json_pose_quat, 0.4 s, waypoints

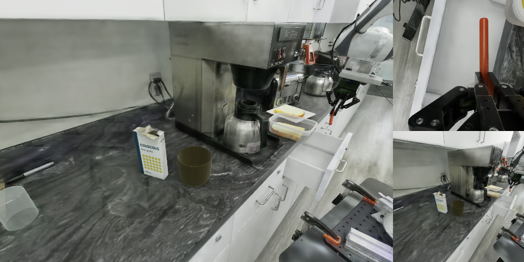R 400 -315 87, 3 28 -96, 88 45 16, 11. Camera 53 634 438, 75 -46 -48, -53 -85 -1
{"arm": {"position": [0.400, -0.315, 0.087], "rotation": [0.061, -0.510, -0.848, -0.130], "gripper": 0.011}}

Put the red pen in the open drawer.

{"arm": {"position": [0.401, -0.313, -0.068], "rotation": [0.013, -0.312, -0.937, -0.156], "gripper": 0.000}}
